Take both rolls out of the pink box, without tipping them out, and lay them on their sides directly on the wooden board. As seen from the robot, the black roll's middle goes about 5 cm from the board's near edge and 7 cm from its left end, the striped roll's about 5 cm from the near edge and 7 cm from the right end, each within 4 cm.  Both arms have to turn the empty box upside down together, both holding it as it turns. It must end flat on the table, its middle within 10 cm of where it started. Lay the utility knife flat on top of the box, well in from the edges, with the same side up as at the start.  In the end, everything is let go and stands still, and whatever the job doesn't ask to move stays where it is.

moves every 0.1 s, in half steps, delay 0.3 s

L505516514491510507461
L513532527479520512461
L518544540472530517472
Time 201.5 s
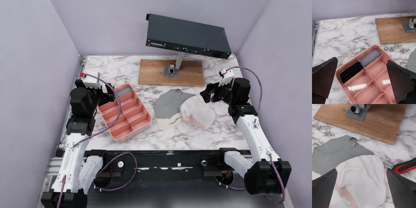C561 R572684373460540583592512538089 L444664365511516598599501488089

L521542546468538521500
L525524544474542523500
L526516539476544523500
L528510537478546522500
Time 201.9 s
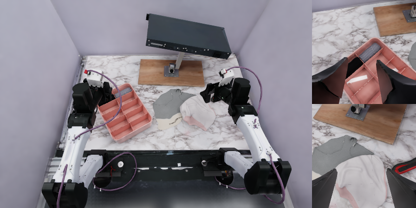C561 R572684373460540583592512538089 L445672369517529594598503481051

L526516539476546523500
L524526540474544523500
L524532538472544521500
L524536536472544521500
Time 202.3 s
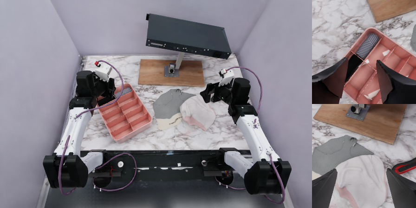C561 R572684373460540583592512538089 L448680376530548583593507463051

L528538535472546521500
L528542533472546521500
L531546531470548519500
L531542527472546517500
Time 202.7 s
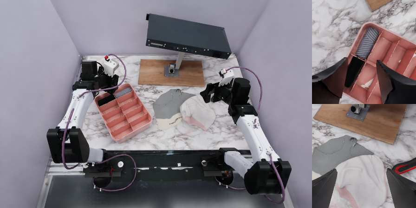C561 R572684373460540583592512538089 L450688383537564568584508447051

L528536521473542515500
L527528511477536510500
L522512502485528506500
L520506500488524503500
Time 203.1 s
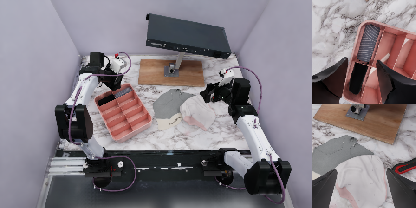C561 R572684373460540583592512538089 L452697390540577549572506431051

L518504500490522503500
L521502508490520503500
L521506508490520503500
L519506504490518503500
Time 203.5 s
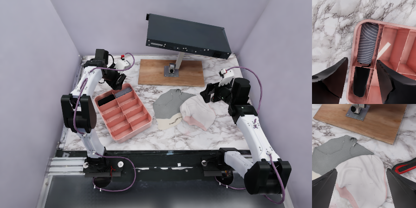C561 R572684373460540583592512538089 L453702392540583537564503423051

L517504504490516503500
L515504505490516503500
L513500505494514503500
L512498499496510500500
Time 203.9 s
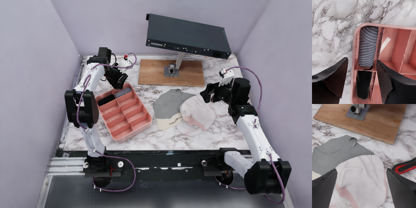C561 R572684373460540583592512538089 L454704394541586531559501419051

L509492493496508500500
L510490497498506500500
L510488497500506500500
L510488499500506500500
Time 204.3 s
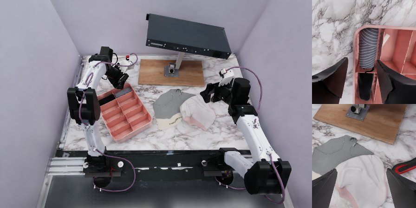C561 R572684373460540583592512538089 L455706394541587527556499417051

L508490501
L506494499
hold
L502504496
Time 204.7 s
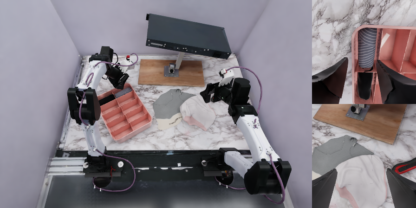C561 R572684373460540583592512538089 L456705394541587526555499417051

L502504498
hold
hold
hold
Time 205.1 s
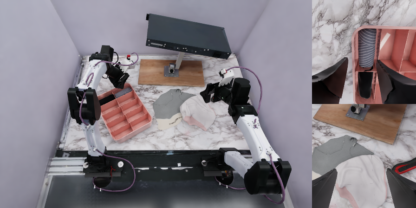C561 R572684373460540583592512538089 L456704394541588525554499416051

hold
L501528492500502498482
L502556484500504498482
L504570479500504498487
L505566487
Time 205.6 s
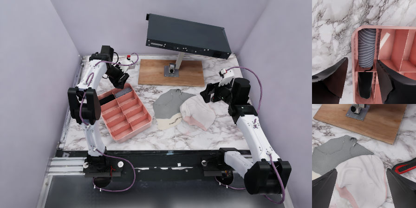C561 R572684373460540583592512538089 L456705394541588525554499416048

L505542508512502497500
L506532515514502497500
L505518514512502497500
L505518510510500497500
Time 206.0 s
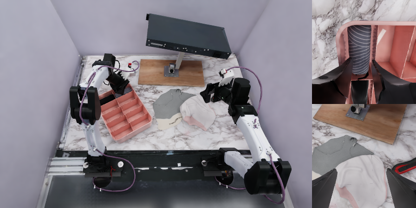C561 R572684373460540583592512538089 L456717390541589519553494416033

L505520508508500497500
L504526502
L500524504
L498526504
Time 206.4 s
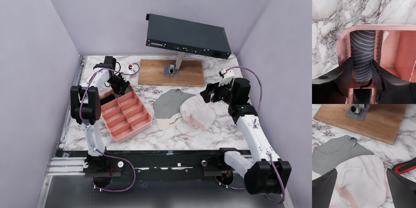C561 R572684373460540583592512538089 L456720391541588522553497415033

L496528504
L496534504
L496532504
L494532505
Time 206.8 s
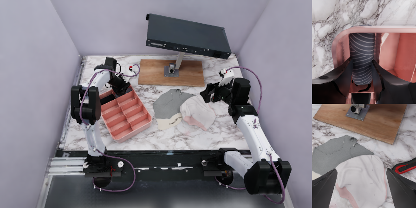C561 R572684373460540583592512538089 L457722391542588523552497415032

L494530503
L494530503
L494530503
L494530503
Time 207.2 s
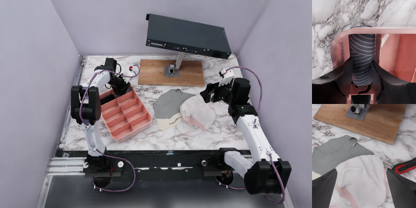C561 R572684373460540583592512538089 L457722391543587524552497415031

L494530503
L494530503
L494530503
L494530503
L494530503
L494530503502498502495
L494530503502498502495
L494530503500498502490
L494526501500498502490
L494526501500498502495
L500500500500500500495
L500500500500500500495
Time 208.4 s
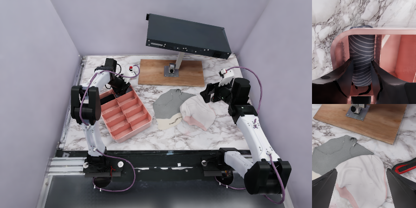C561 R572684373460540583592512538089 L457723391543587524552498415029

L500500500500500500505
hold
L496474500500498500490
L494448501
L492406501503492494490
L490366501506486485490
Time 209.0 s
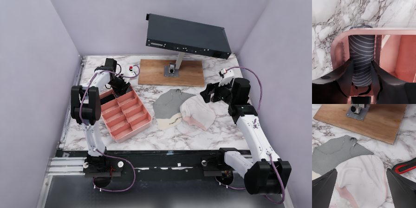C561 R572684373460540583592512538089 L457723391543587524552498415029

L486340497511476473490
L483320494512468463490
L487352491511472469490
L489374491505468469490
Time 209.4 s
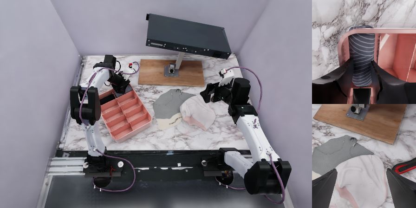C561 R572684373460540583592512538089 L457716392544586525553497415029

L495396486499464468490
L495408494492456465490
L495402507494452464490
L516416535494452464490
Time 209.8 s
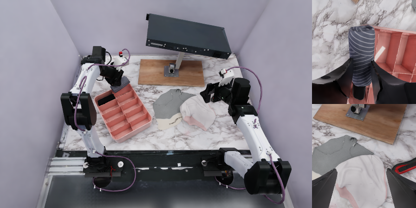C561 R572684373460540583592512538089 L454698393550579535563494423029

L536436555494456464490
L540454554497464468490
L547478567495466470490
L556492573493468471490
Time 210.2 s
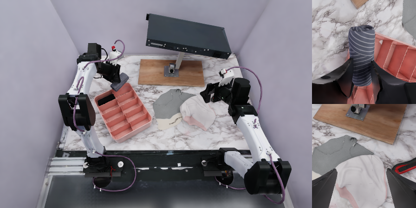C561 R572684373460540583592512538089 L454692395552575541576481438029

L554486577495468472490
L553482587497466472490
L550478589497464472490
L543476588499464474490
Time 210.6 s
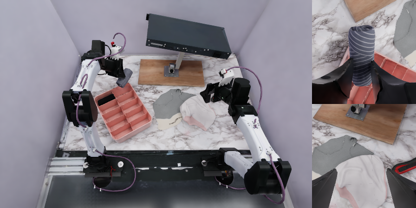C561 R572684373460540583592512538089 L460693403554572544582468452029

L545480588499462474490
L545482588497462474490
L541476586500464478490
L545482588499462476490
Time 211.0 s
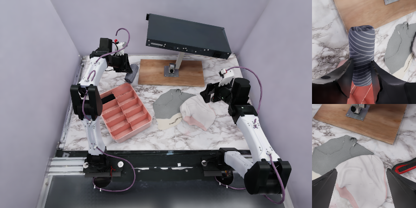C561 R572684373460540583592512538089 L468696413556568547583456465029

L547488584497458472490
L535484567500464478490
L536494555499460474490
L535500547499458472490
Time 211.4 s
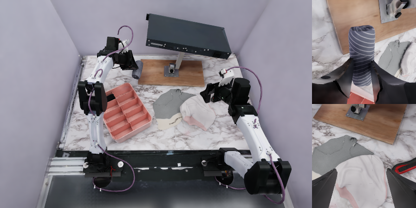C561 R572684373460540583592512538089 L476699424556566551582446480028

L541510544498452466490
L544522538496450464490
L544524540496450464490
L541518542500452466490
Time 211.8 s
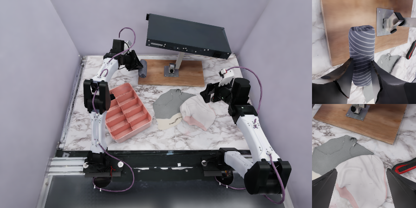C561 R572684373460540583592512538089 L482705429554564555578437497028

L527498543505462473490
L512504539508470481490
L502506534509478487490
L495512529509482491490
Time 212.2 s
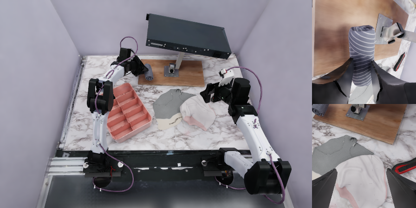C561 R572684373460540583592512538089 L489714430552561560567428516028

L497514524509486493490
L498510520508488495490
L498504518508490495490
L498502518508492495490
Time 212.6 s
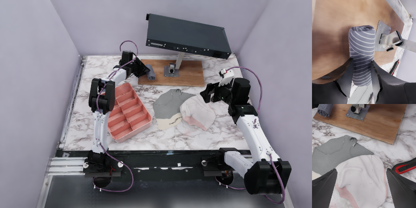C561 R572684373460540583592512538089 L491718432550559564562424521028

L497508514506492497490
L497512512506492497490
L497514510504492498490
L497512508502492498490
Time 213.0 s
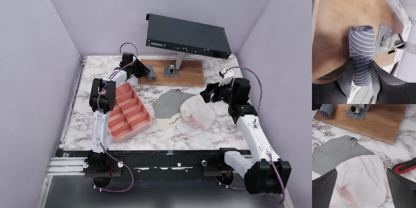C561 R572684373460540583592512538089 L491720433550557565560423521028

L495510509502492500490
L494510505500492500490
L494510505500492500490
L494508505500492500490
